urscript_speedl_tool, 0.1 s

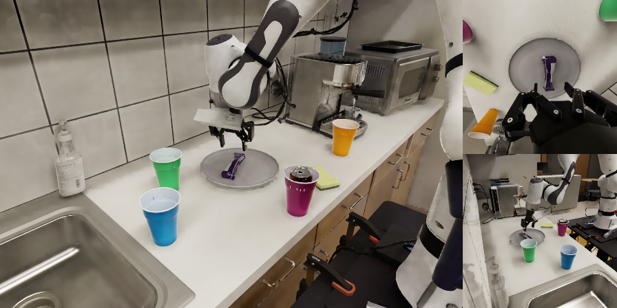R 8 428 885, 11 97 23, -93 2 38, 70. Camera 654, 0 46 89, 100 0 0

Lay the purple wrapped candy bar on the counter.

speedl(in_tool([0.000, 0.000, 0.000, 0.00, 0.00, 0.00]), a=5)
rq_move(48)
